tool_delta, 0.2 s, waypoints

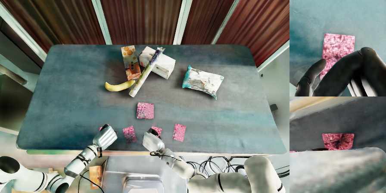R 35 839 156, 16 91 39, -94 3 33, 35, tips -21 94 128, -32 123 142, -30 81 87, -46 85 74, -65 86 72. L -226 838 168, -25 91 34, 86 4 51, 36, tips 4 93 131, 19 125 144, 23 83 92, 38 90 76, 56 92 67. Camera 854, -2 91 42, 100 2 0

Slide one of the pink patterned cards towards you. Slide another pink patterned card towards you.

R500501500500500500496 L500500500500500500497
